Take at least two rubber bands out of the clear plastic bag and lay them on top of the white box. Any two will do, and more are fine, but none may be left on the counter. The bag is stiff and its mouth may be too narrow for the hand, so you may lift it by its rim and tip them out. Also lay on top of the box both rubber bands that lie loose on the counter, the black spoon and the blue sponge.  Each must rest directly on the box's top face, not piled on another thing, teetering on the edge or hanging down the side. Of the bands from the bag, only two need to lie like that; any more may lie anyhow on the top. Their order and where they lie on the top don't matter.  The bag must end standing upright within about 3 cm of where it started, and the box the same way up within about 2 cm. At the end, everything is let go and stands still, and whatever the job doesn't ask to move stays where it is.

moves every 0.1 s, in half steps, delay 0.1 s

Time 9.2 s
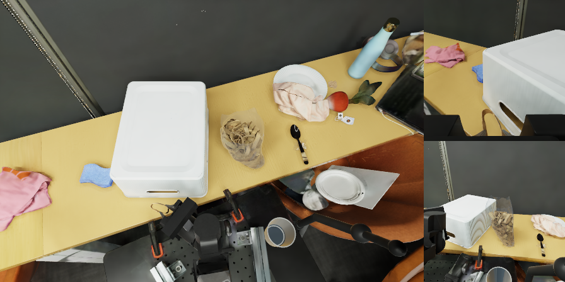C563 R464681287420519557559506580021

R500352529512514508500
R499342564516516507500
R499380603508518506500
R499418627502518505500
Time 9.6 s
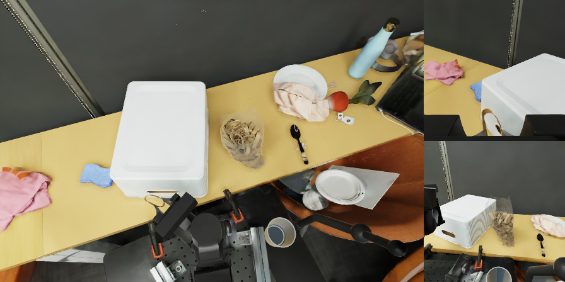C563 R465659290422513562562503578021

R501458648496520505500
R503472653497520503500
R503474656498520504500
R505474661501520503500
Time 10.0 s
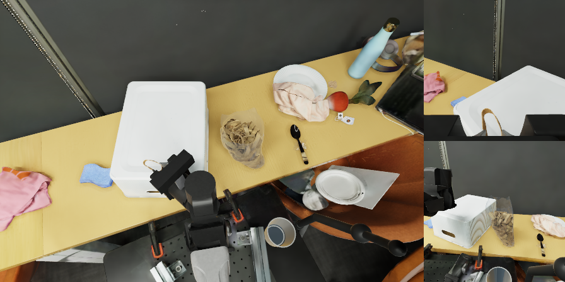C563 R464652311426514566567503574021

R505480661501520503500
R505486661501522503500
R505496661501522503500
R507506662498522504500
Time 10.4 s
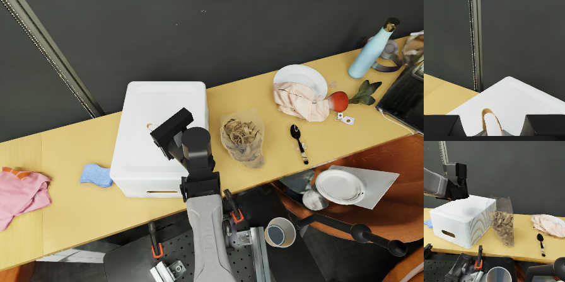C563 R464648336432512572573502569021

R508528655497520503500
R509544649497520503500
R507554629497518503500
R506558613497518503500
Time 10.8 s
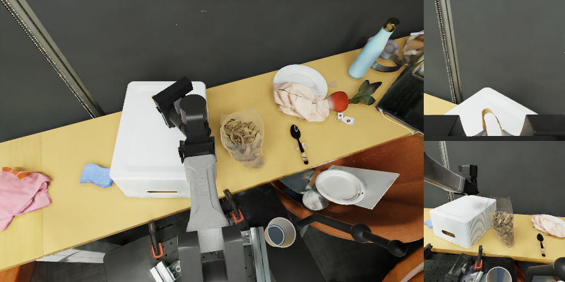C563 R464651360437511577578501563021

R505552590497514503500
R504544577497514503500
R505544551492510503500
R505548533487508500500
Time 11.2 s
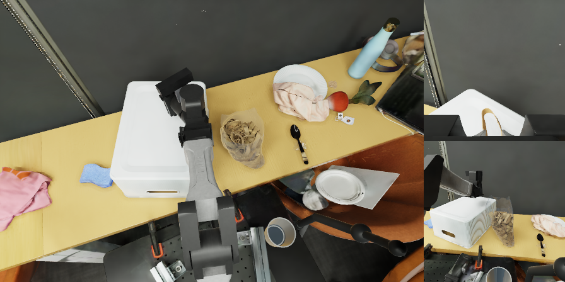C563 R464657373441512580580501559021

R503552521484506501500
R502550519487506500500
R502546519488506501500
R502542519491506500500
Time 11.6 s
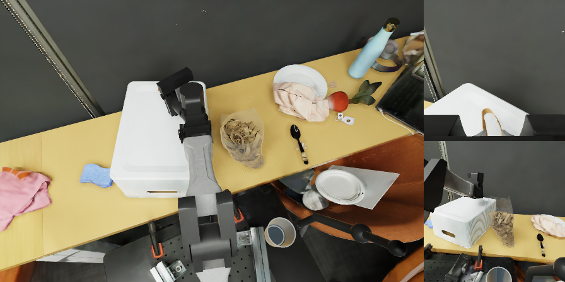C563 R465662374442517579581504559021

R502532519493506501500
R501526516495506502500
R501524516497506503500
R501524516497506503500
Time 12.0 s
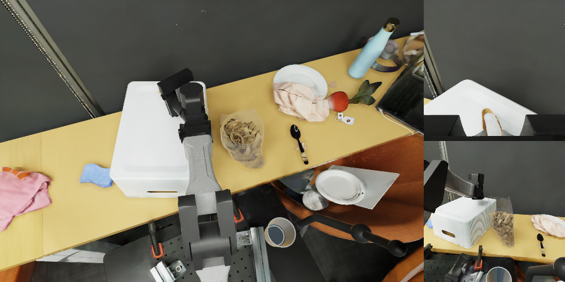C563 R465664374442519579581505558021

R501524516497506503500
R500520513497504501500
R500512509
R500498504
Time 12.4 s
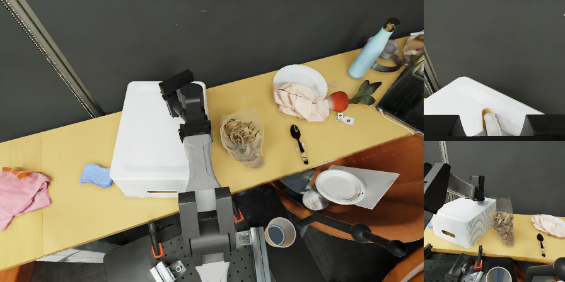C563 R465668375443521580582506557021

R499492502
R497492501
R497496501
hold
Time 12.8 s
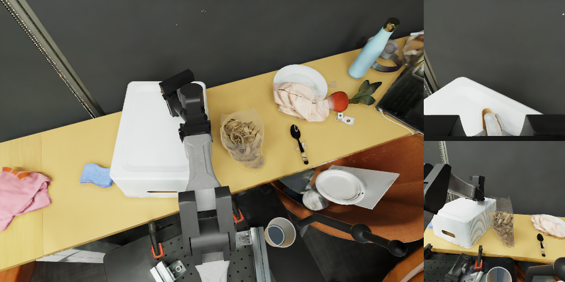C563 R465667376444520580582506556021

R498500499500500500524
R498500499500500500524
R501500498500500500513
R501502498
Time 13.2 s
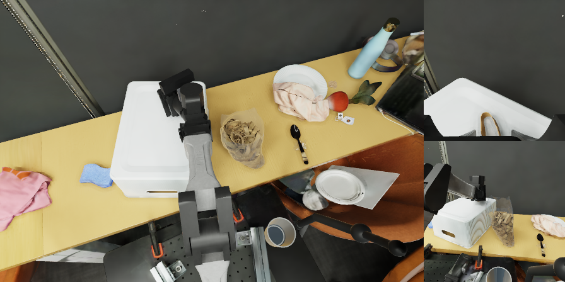C563 R465667376444520580583506556047

hold
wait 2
R502490495
R505476489
R507462485
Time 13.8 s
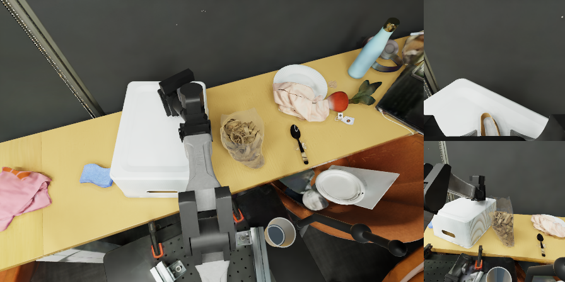C563 R465667376444520580583506556045

R507446484
R509430484
R510416487508500502500
R511410490511500501500
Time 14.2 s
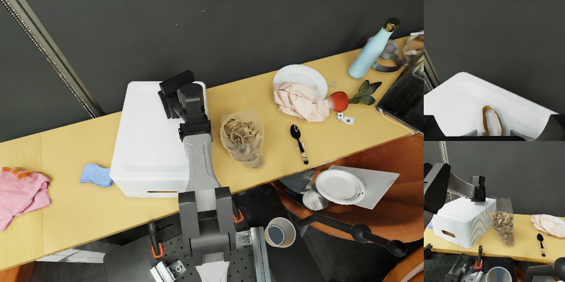C563 R466669374444524579583508556045

R510416492511500501500
R507424494511500501500
R506432496511500501500
R504436495511500501500
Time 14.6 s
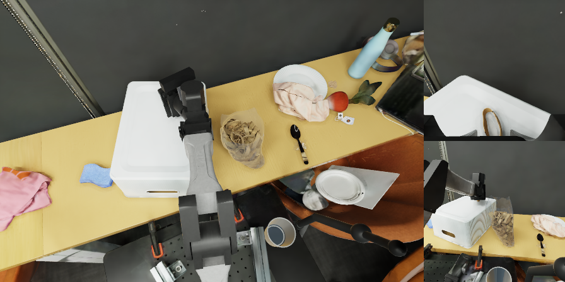C563 R466666373444524579583508555045

R504434495511500501500
R504436495511500501500
R505440498511500501500
R504458500508500502500
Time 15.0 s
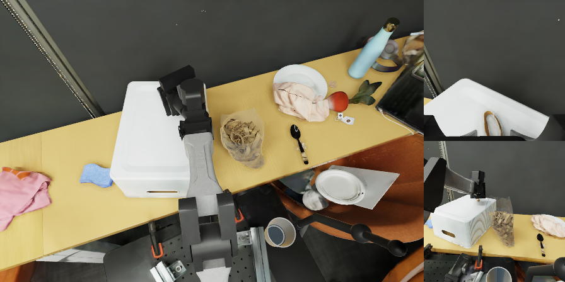C563 R467661373444523580583507556045

R503484499
R501510498
R498518499
R498518499
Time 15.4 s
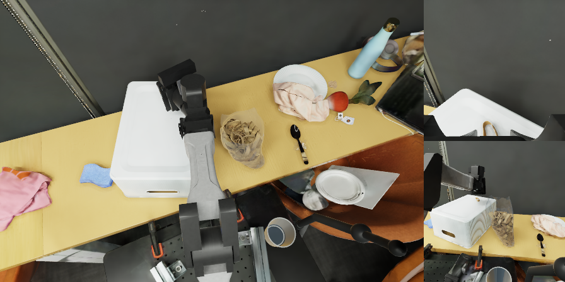C563 R467655373444519581583505556045

R498518499
R498518499
R498518499
R498518499
R498518499
R498518499
R486512492496498498500
R474508484495496496500
R449498468493492490500
R423486452493488486500
R390464437496482480500
R377438428501480478500
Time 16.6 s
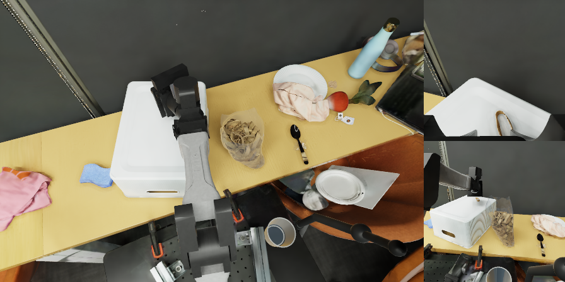C563 R461662367442530576581509559045

R374416429508478477500
R378404435514480478500
R383414438514480478529
R386430437513480477529
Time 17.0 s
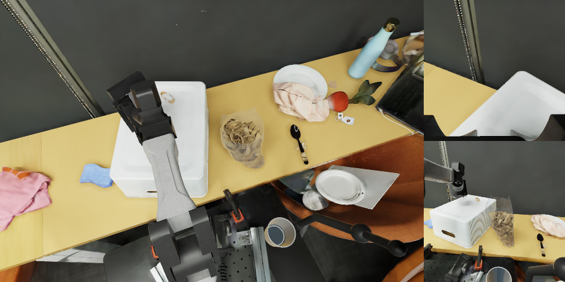C563 R439661353436544563572506570051

R388456438508480477517
R387480439506480477500
R391522441501480474500
R395564441494480471500
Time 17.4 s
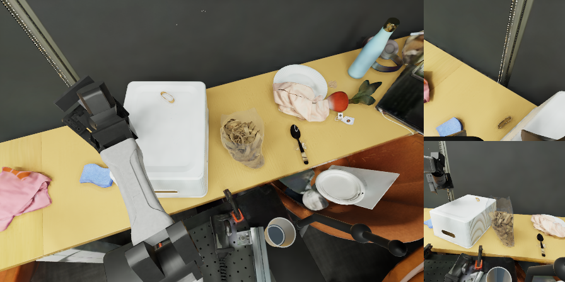C563 R419653340432550553561499579075

R406596441490480469500
R414604443489480471500
R432604447490480473500
R446602451491480476500
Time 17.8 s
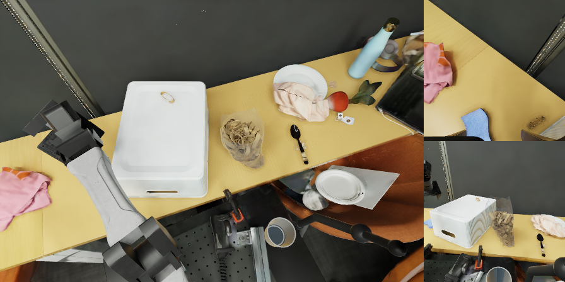C563 R403668328434565538550499587074

R474594466489482480500
R493588477489484482500
R507570490491486487500
R509554495492486490500
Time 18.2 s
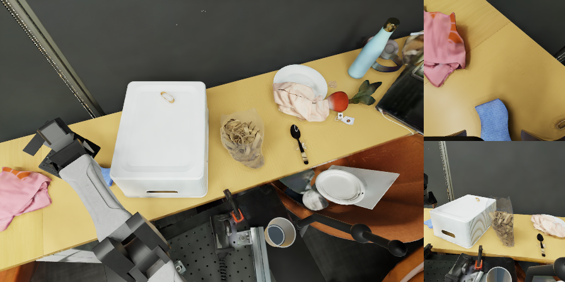C563 R400683320439575526542502591074

R508540497493486492500
R509532504495488496500
R507526508497492497500
R506520505497492497500
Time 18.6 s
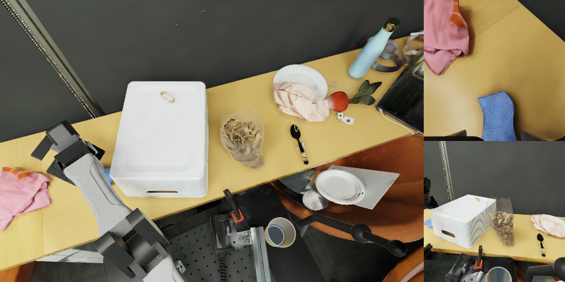C563 R402689319441579519538506592074

R500516504499494497500
R496512505
R496510505
R498508505
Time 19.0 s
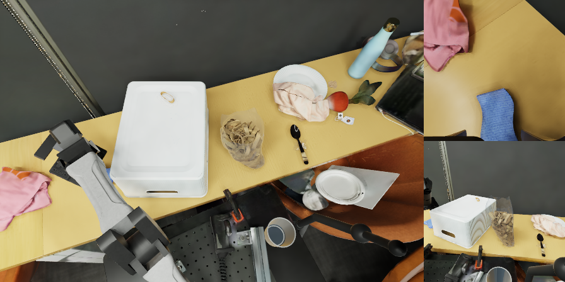C563 R403690319442579517536507593074

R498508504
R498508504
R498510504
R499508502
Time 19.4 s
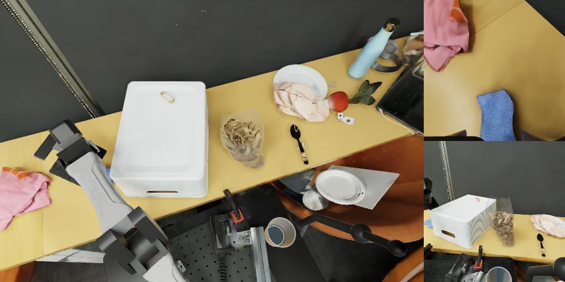C563 R403691319442579517535506593074

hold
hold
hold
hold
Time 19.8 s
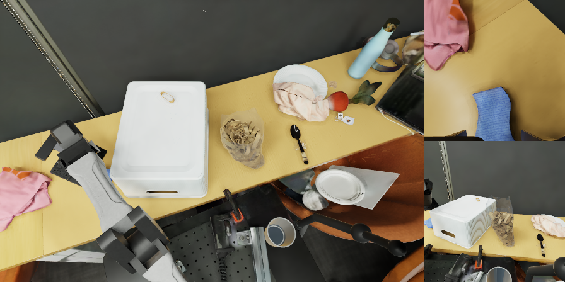C563 R403692320442580517535506594074

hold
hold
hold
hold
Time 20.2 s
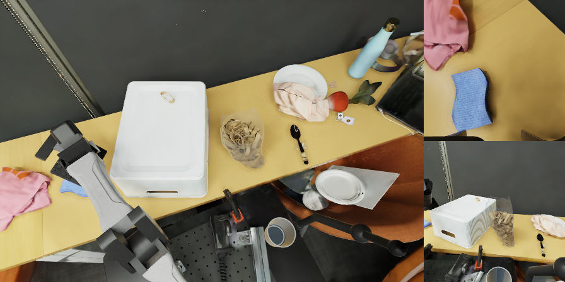C563 R403692320442580517535506594074

hold
hold
R489494491502500505500
R479490484504500511500
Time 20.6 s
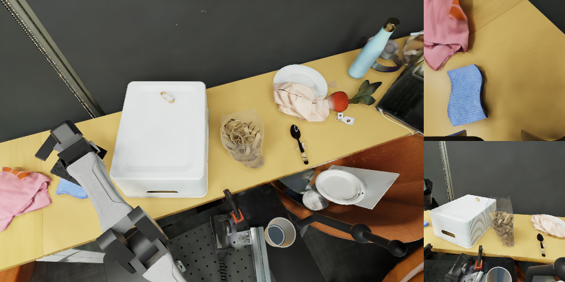C563 R402692320442579517535506594074

R460488462504502520500
R444468444507502527500
R432454433508502530500
R431454429506502529500
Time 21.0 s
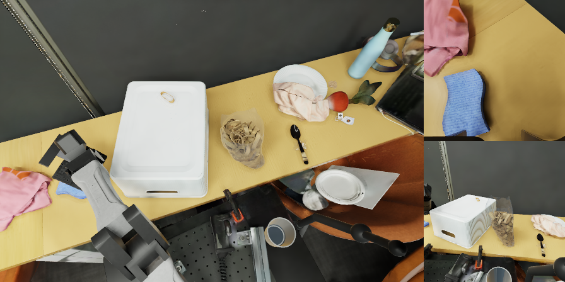C563 R397698318435573521535504594074

R445472453502502521500
R463496476496504509500
R469508497498504505500
R462520507498504504500
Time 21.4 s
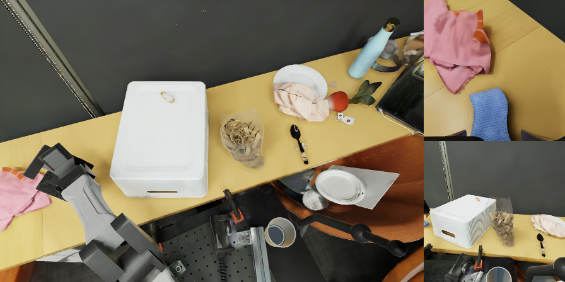C563 R388696312428566522534505594074

R467536505
R472548498
R482548492
R485542493
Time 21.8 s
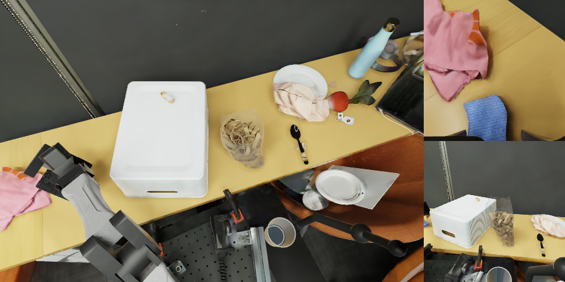C563 R384701314428566522534506594074

R489532495
R493534490
R498538486
R501544483495504496500
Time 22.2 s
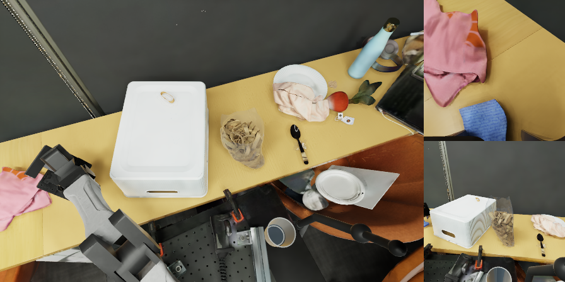C563 R382703315426564523534504594074

R504542482494504495500
R504538482494504495500
R504534482494502495500
R504532482495502496500
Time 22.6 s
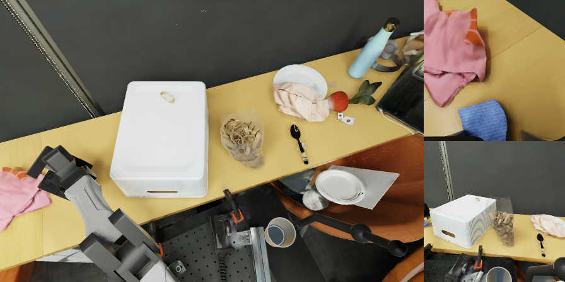C563 R382704315426563524534505594074

R504532482495502496500
R504532482494502495500
R503524484495502496500
R503520488
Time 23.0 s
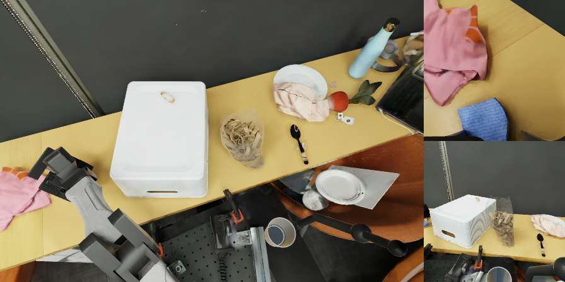C563 R382706315426564523534505594074

R502518490
R504518491
R504516491
R504516491
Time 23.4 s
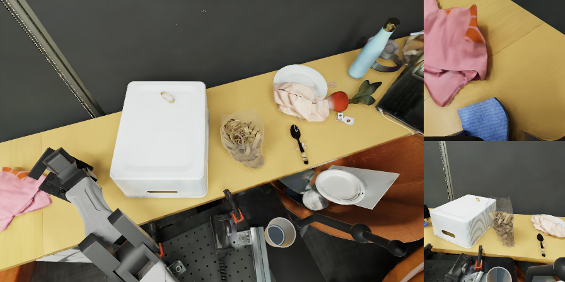C563 R382706314426563524535506593074

R504516491
R504514491
R502508496
hold
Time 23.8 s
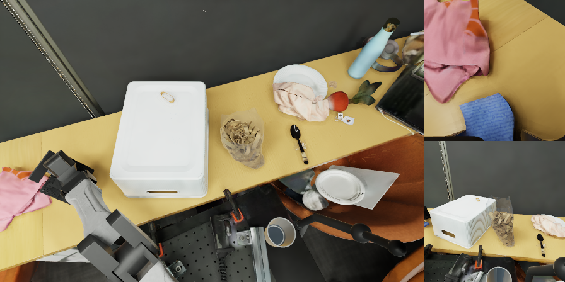C563 R382708313428565524536506593074

hold
hold
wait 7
R501498503500500500495
R501498503500500500495
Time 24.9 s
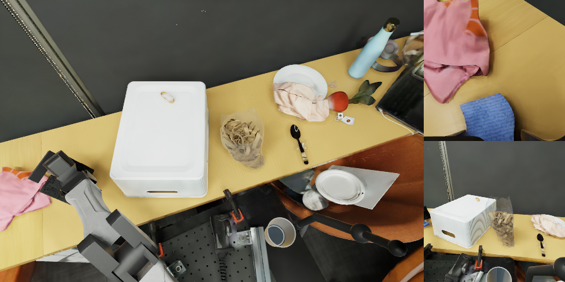C563 R382708313428565524536505593073

R499498502499500502495
R499498502499500502495
R499498502499500502495
R499498502499500502495
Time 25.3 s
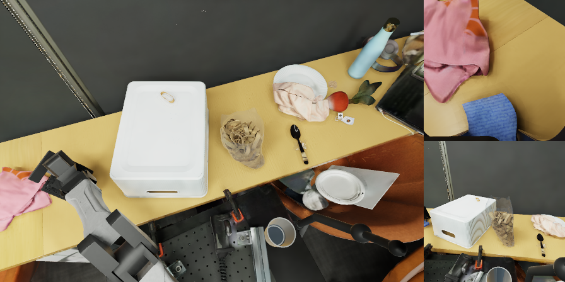C563 R383708313428565524535505593062

R499498502497500501495
R499498502499500502495
R497498501499500502495
R498498499499500502495
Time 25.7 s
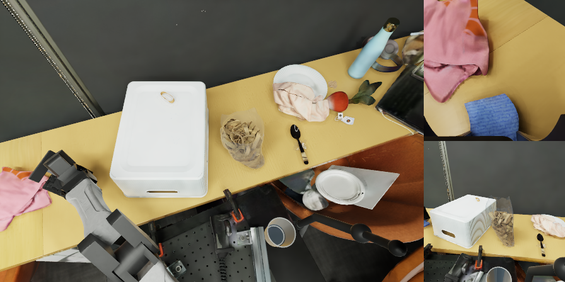C563 R383708313428565524535505593054

R498498499499500502495
R496498498500500500495
R496498498500500500495
R496498498500500500495
